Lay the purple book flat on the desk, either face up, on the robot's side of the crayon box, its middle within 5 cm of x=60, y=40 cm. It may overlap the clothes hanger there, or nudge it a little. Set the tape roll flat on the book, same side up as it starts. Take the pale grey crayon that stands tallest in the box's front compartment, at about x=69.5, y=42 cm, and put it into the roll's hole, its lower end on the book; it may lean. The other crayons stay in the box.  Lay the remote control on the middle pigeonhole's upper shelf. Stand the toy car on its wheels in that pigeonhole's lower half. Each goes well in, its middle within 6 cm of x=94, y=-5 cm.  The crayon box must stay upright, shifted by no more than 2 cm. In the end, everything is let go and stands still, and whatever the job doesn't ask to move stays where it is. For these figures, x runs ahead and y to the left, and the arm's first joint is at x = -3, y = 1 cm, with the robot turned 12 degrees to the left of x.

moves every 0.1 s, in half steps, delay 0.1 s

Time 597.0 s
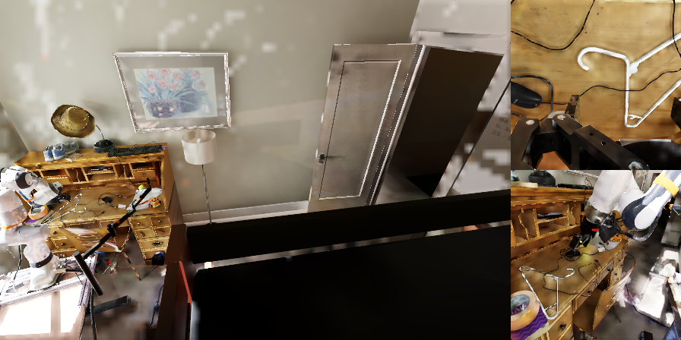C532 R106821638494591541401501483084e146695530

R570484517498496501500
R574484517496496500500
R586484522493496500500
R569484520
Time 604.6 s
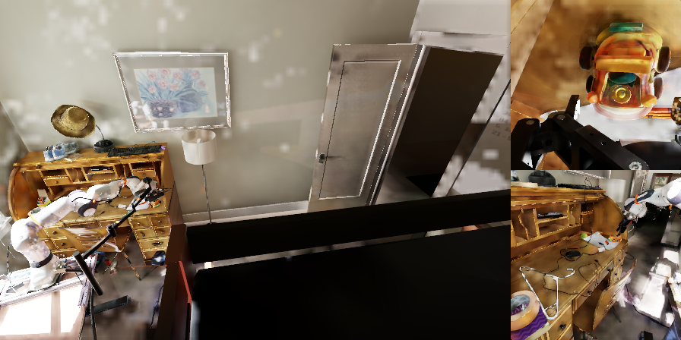C532 R266849679482590541424513436084e209760560

hold
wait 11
R489508504494496490500
R479518512488492479500
R475526517488492479500
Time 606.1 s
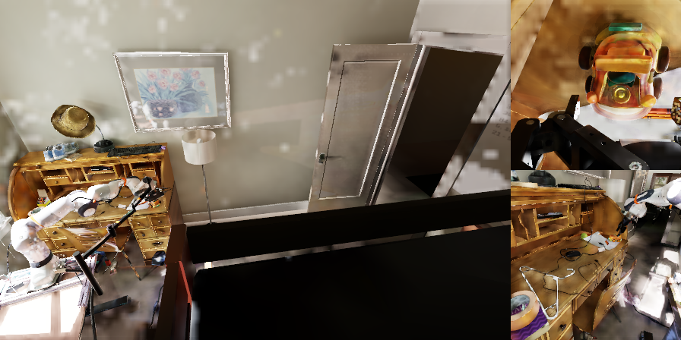C532 R265849679483591538426514434084e208760561

R478532522490494483500
R494522517495498487500
R508524514499500491500
R515526514503502494500
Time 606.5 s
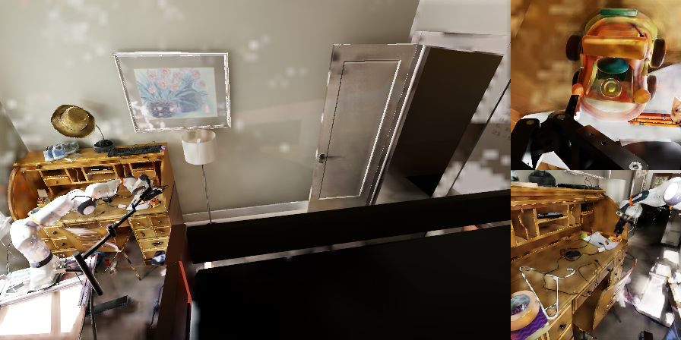C532 R260852681487594532430514430084e205760564

R516530516504504495500
R515528519504502495500
R513528523504502495500
R511526524506502494500
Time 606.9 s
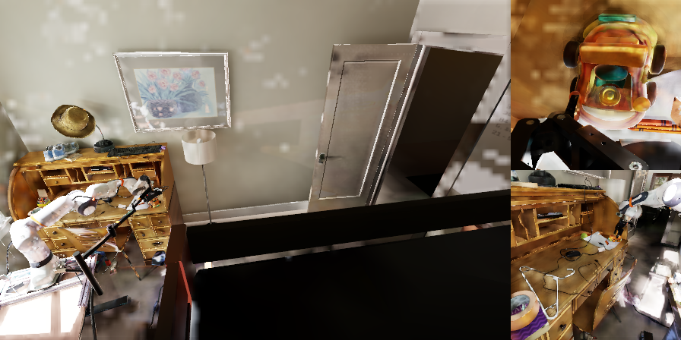C532 R260855681488594532429514431084e205762564

R510528525504502495500
R510528525504502495500
R510524522504502495500
R508520518504502495500
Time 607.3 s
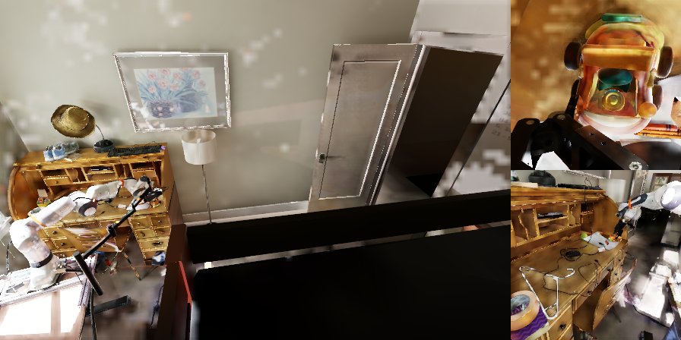C532 R260857682488594532430515431084e204765565

R509514516
R507512517
R507510517
R506512515
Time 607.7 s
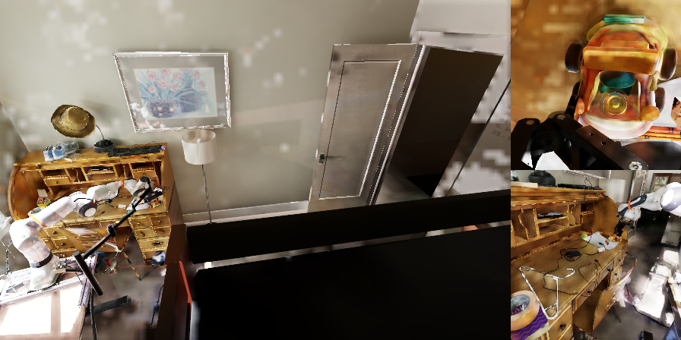C532 R261858682489594532429515431084e204767565

R505510513
R503508512
R499506510
R498504508
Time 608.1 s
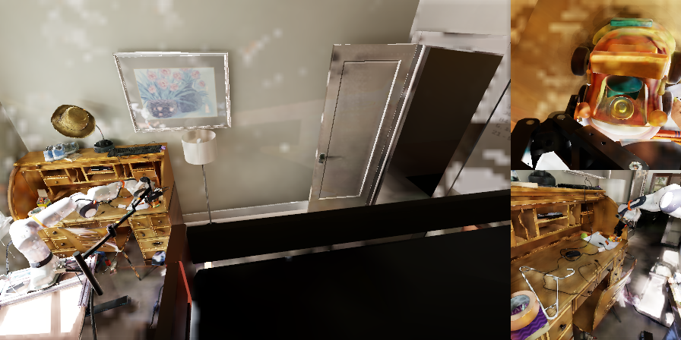C532 R262858683490594533429517432084e204769565

R494504506
R493504504
R493502504
R492502502
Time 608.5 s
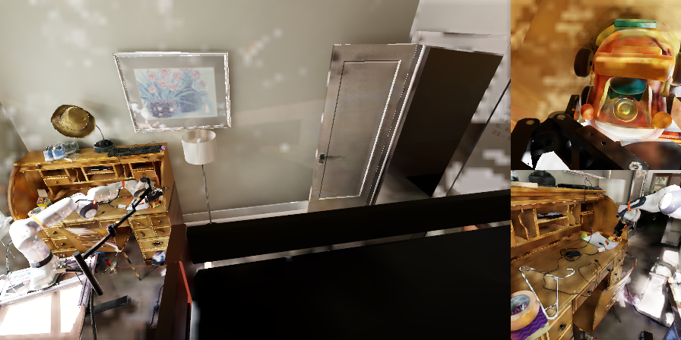C532 R263859684491594534428517432084e204769566

R490502503
R490502503
R490502503501498502460
R490502503501498502460
R490502503501498502460
R490502503501498502460
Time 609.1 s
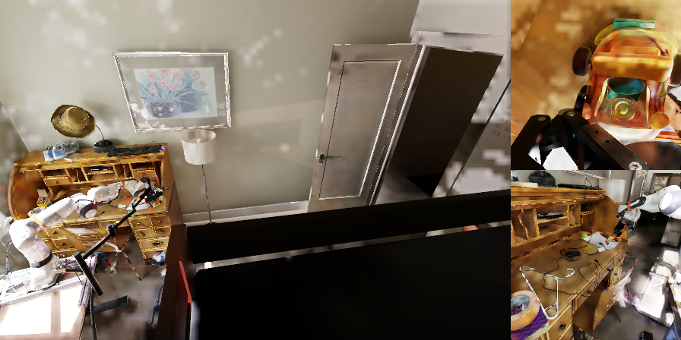C532 R263858684491594534428517432069e204770566

R491504501501498502460
R491504501501498502460
R491504501501498502460
R491504501
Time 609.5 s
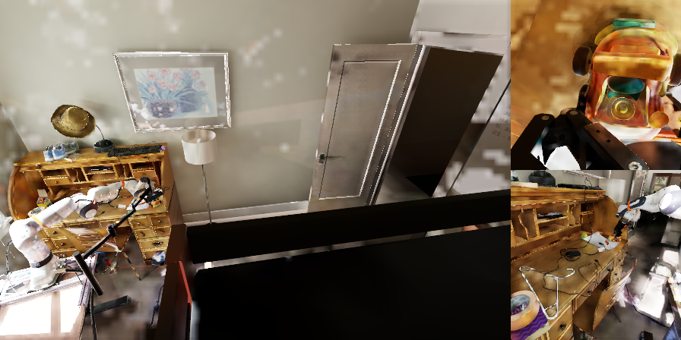C532 R263858684491594534428518432069e203769566

R491504501
R491504501
R491504501
R491504501
R491504501
R497490499501510502490
R505474497501524502490
R512474493499540503490
R522476483498550501490
R528476472497556502490
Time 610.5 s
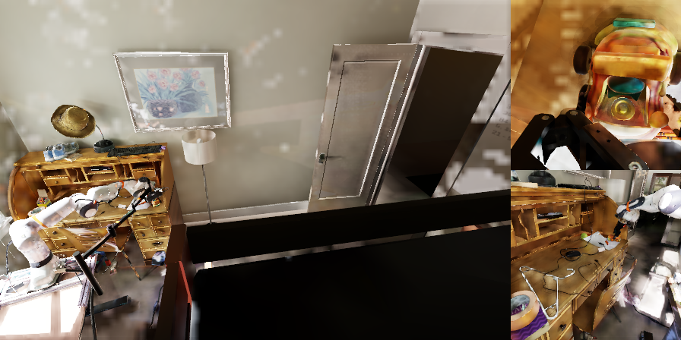C532 R264858686497593536420519444069e203768566

R531476466498558504490
R532478463499560505490
R531478461499560505490
R531480461499560505490
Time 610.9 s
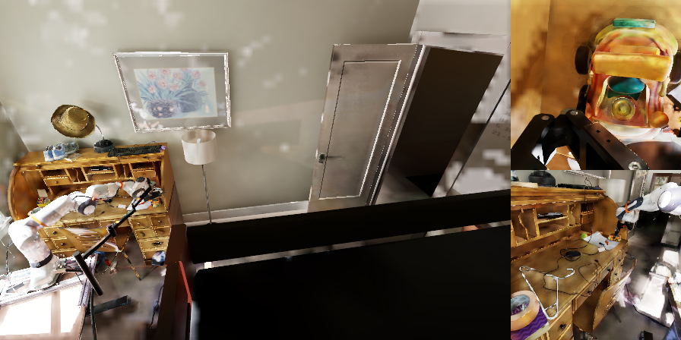C532 R268858686507593536407520468069e201765567

R531480461499560505490
R529486462499556505490
R527490463499552505490
R525500467499546505490
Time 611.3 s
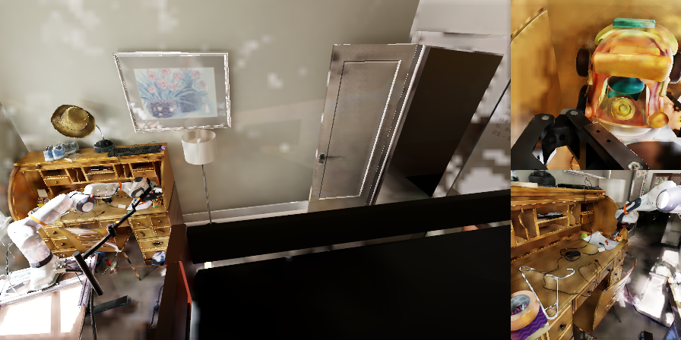C532 R271858684516593533402520493069e198763569

R522510466501540506490
R518508471501528506490
R516508472500518504490
R514510471500512504515
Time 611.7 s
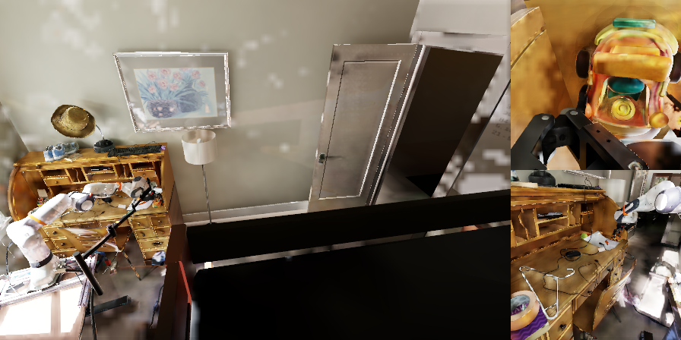C532 R272858684520593531402519506069e197763570

R514510471500510504515
R514510471500508504515
R513508474500508504510
R506480471500506504500
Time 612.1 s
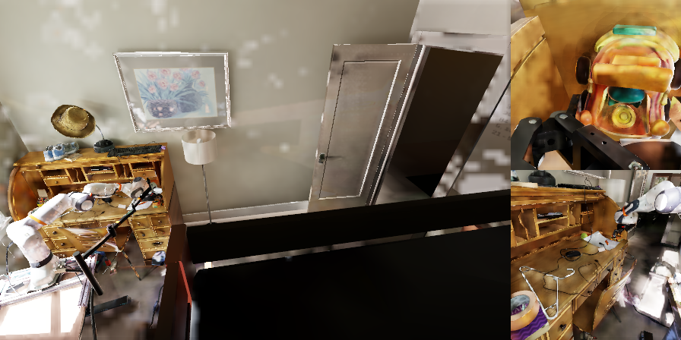C532 R274860682520593530402518509084e197762570

R497456467
R489438460502500503500
R483426454506498506500
R478428441515496510500
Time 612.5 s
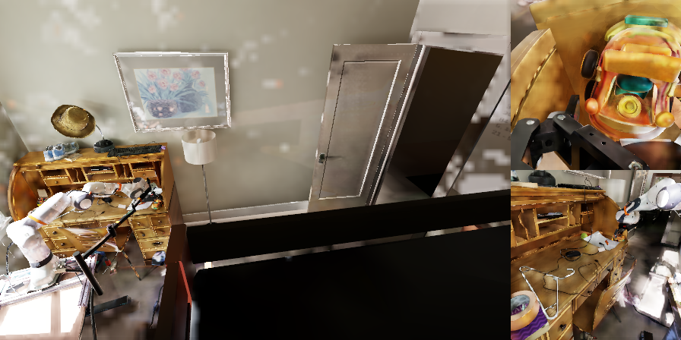C532 R275855679521592532402518512084e198756568

R473436430524492514500
R469450423532490516500
R469458423534488515500
R467462431530488513500
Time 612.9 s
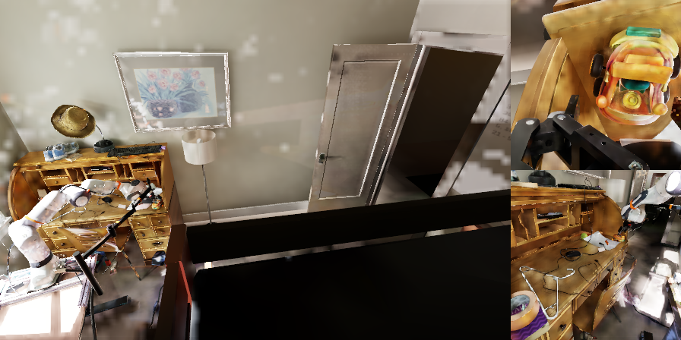C532 R276850671516587546402510515084e202744561

R468464452520488507500
R467464463516488504500
R472464475516488504500
R475466480518490503500
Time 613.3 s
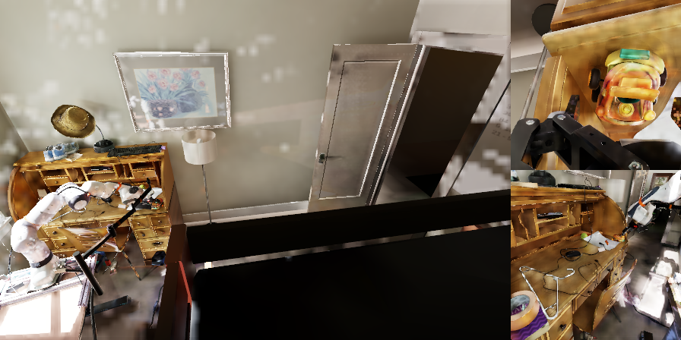C532 R274848664511583555401504514084e209737551

R484468479515490503500
R490468478514492501500
R491468480514492501500
R490466483517492502500
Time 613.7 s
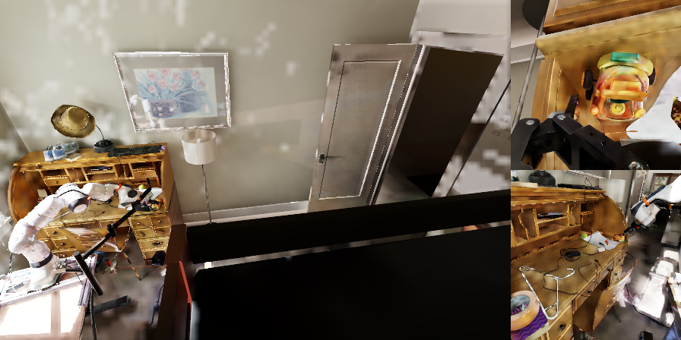C532 R273847661508579560401500513084e214736544

R492470491513492499500
R495474496511492498500
R499478503505494497500
R499480510505494497500
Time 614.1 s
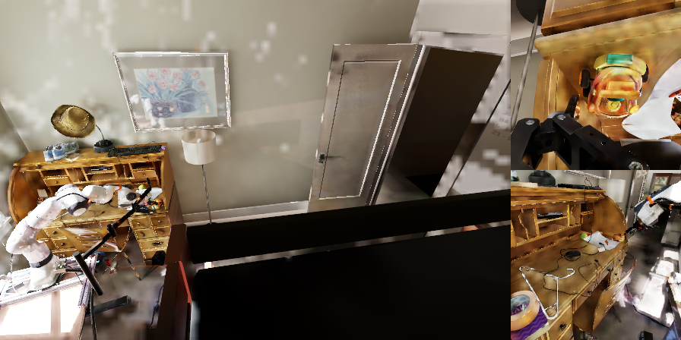C532 R272846658506577563401498512084e217735539

R500480512505494497500
R500478512504496495500
R502482508505496497500
R505486504
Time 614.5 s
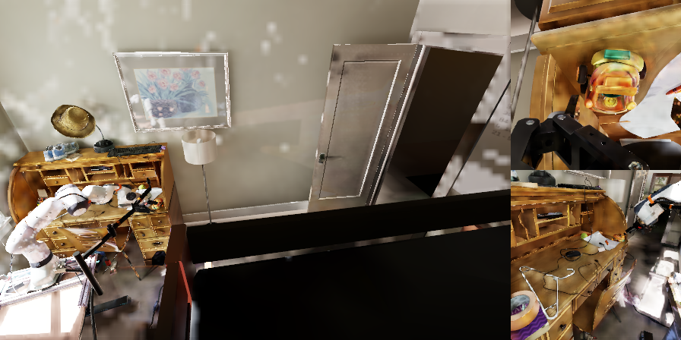C532 R271844659506576565401499510084e217735539

R504492500
R503498498
hold
R497502502
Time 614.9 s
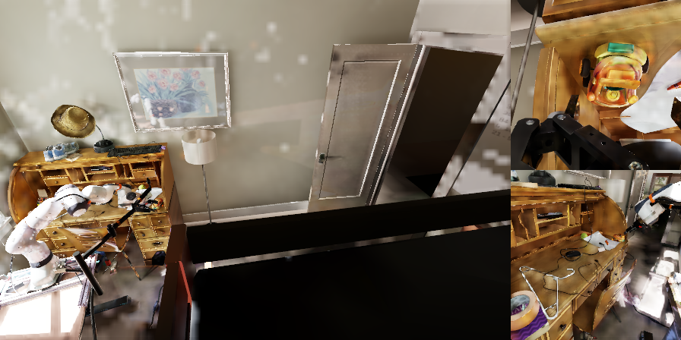C532 R272843659507575565400500510084e218735538

R497502502
R497504502
R497504499
hold
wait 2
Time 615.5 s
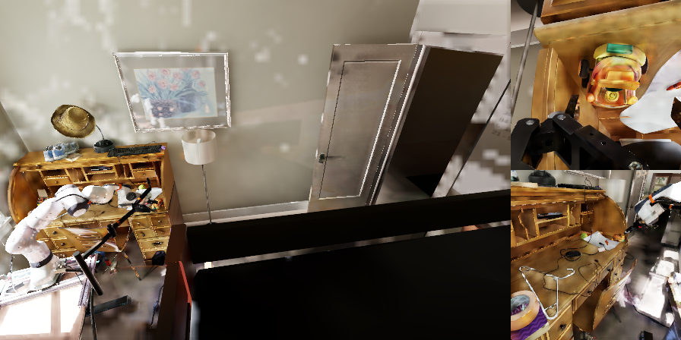C532 R272843659506575565400500510084e218735538

hold
hold
R500514512511506498483
R500528523521512497483
R503530521521514497486
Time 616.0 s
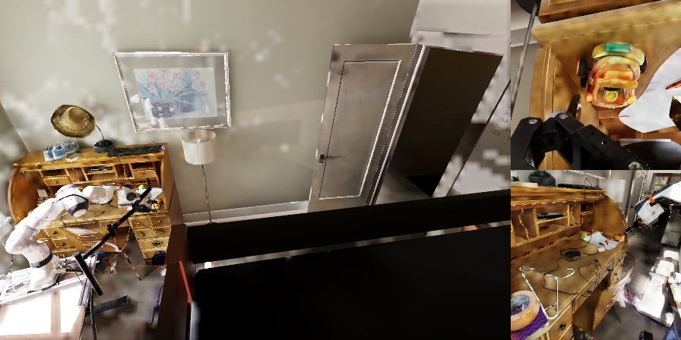C532 R271844661507573568401499511073e219738537

R509538520517512497495
R515534519510510497500
R518522524507508496500
R519510526507506496500
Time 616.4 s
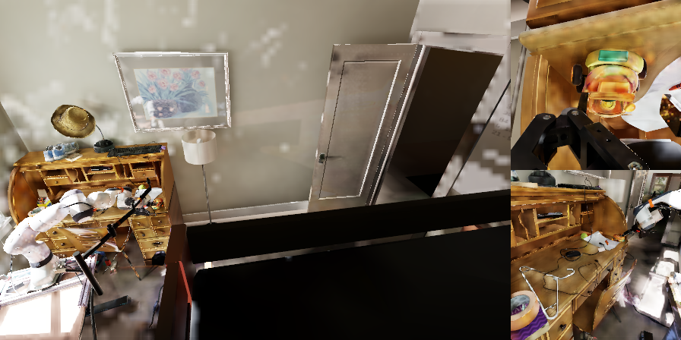C532 R270850662509569572401498514067e224745536

R519506526506504494500
R520508523503504494500
R520512523501504495500
R518514524501504495500
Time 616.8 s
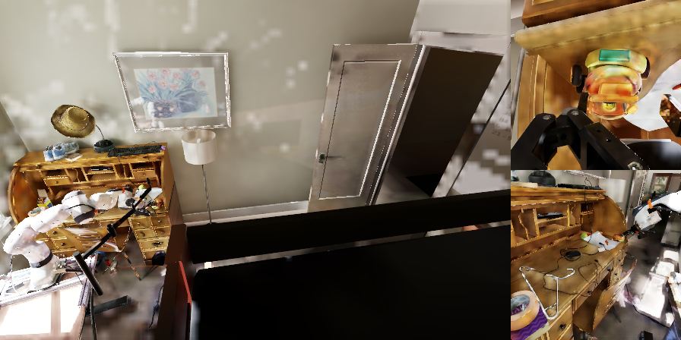C532 R270850665509568573401497515067e224748536

R518516524501504495500
R520516519500504493500
R520512511499504494500
R521510509499504494500
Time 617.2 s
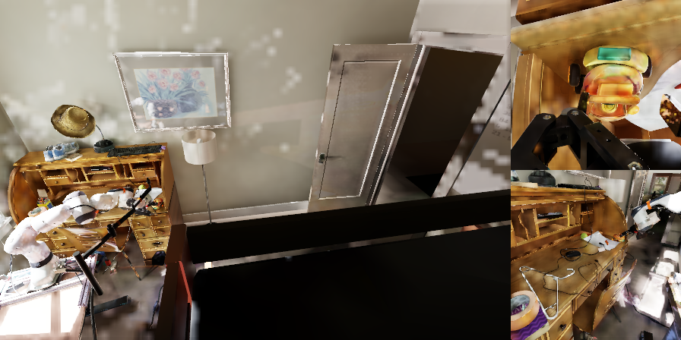C532 R270851667509567574401497515067e224750538

R519508505499502494500
R519506505499502494500
R516506504499502494500
R515506505499502494460
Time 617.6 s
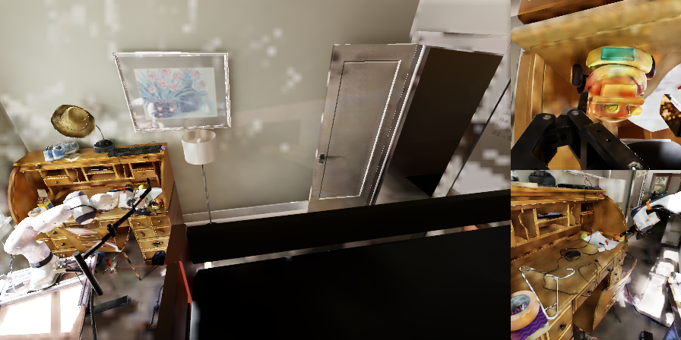C532 R272852667510567573401498516067e224751539

R509506504500502496460
R505504504499502498460
R503502501500502500460
R502500499500502500460
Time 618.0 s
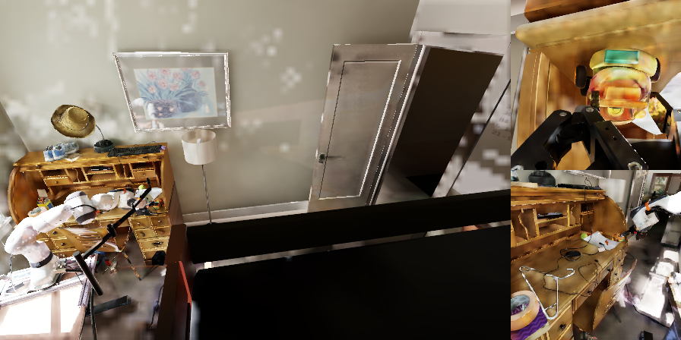C532 R273852668512567573401500516046e224752540

R501500497501502502460
R501502497499502503460
R501502497499502503460
R499500498
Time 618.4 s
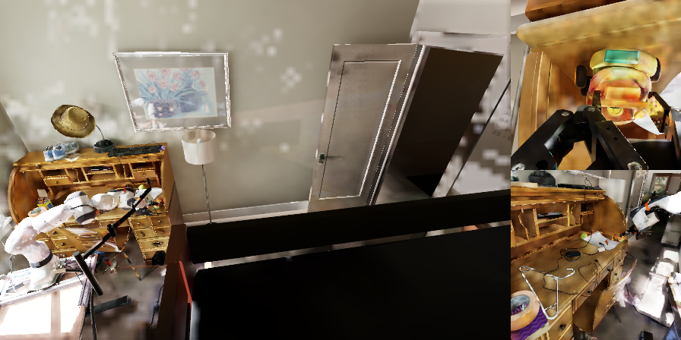C532 R273852668512567573401500516046e224752540

R498502497
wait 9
R487474485
R472446472
R453424462
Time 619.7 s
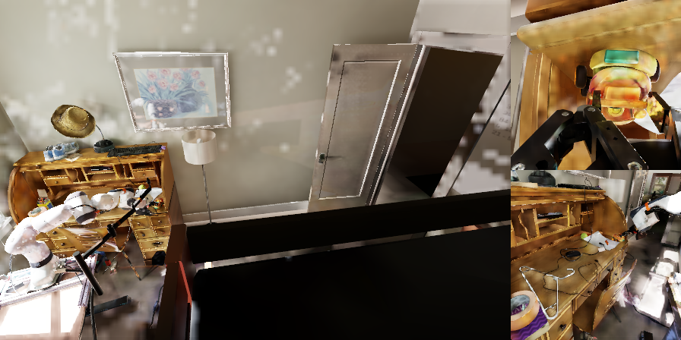C532 R272852667512567573401500517046e223749539

R438402460497496499490
R418400469496494500490
R404408477494494501490
R407422482493494500490
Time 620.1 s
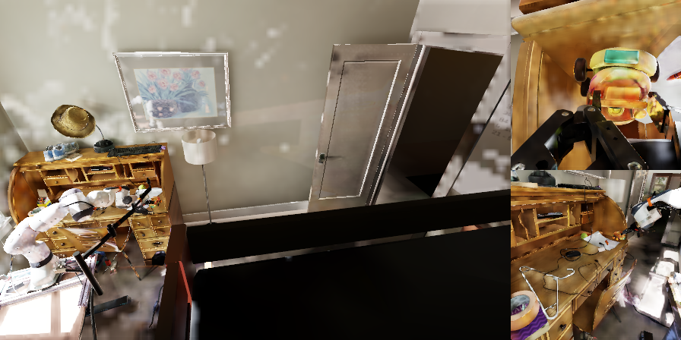C532 R265843664511569572401499515045e221740536

R402434490491494501490
R401442497490494499490
R397444502490494499490
R422454501492496498490
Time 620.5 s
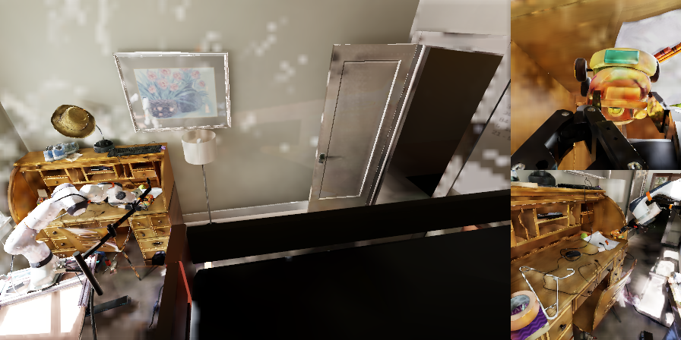C532 R251837664508572569401499512045e215730537

R422452501490496499490
R421452499490494499490
R409450502488492500490
R422454501491492501490
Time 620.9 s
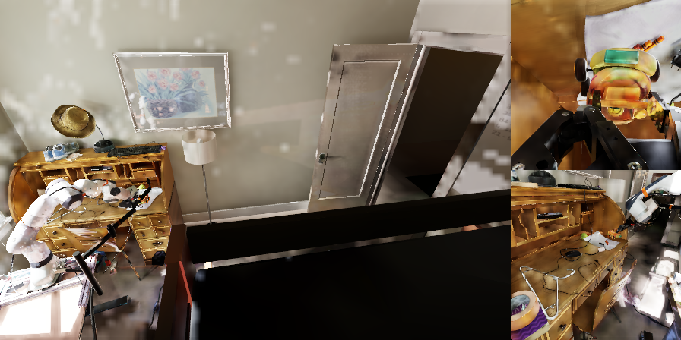C532 R241834665507575566401500511045e207723541

R416452502491492501490
R411452503491492501490
R400452502489492502490
R416458502492492502490
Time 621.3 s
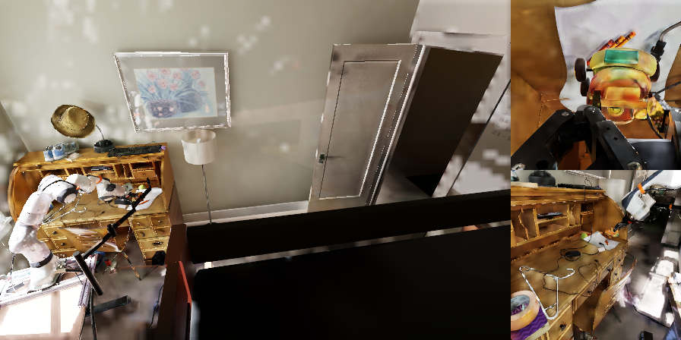C532 R231830666506578562400501508045e197716544

R410456504492492502490
R405458504492492502490
R396458504490490503490
R414464503492490502490
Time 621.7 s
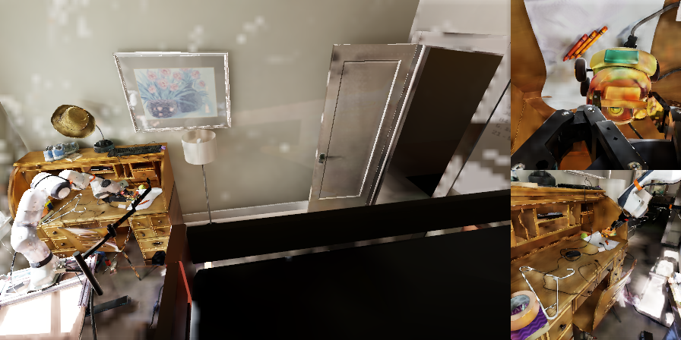C532 R220826668505581559400501507045e188711546

R409464506495490503490
R406468506497490502490
R397470509494488501490
R413476506496490500490
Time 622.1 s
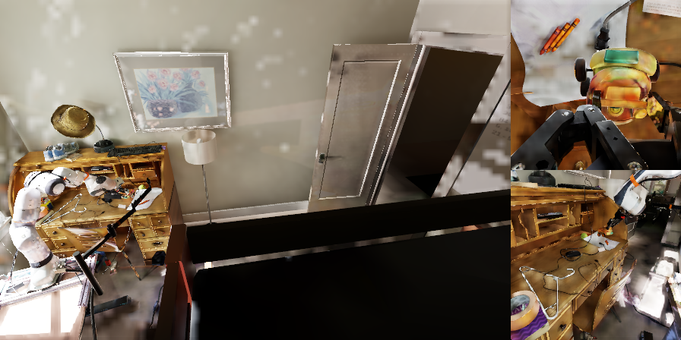C532 R209822670503582558400500505045e180708546

R409474511497490502490
R405474511498488501490
R396474516498488501490
R415480510498488501490
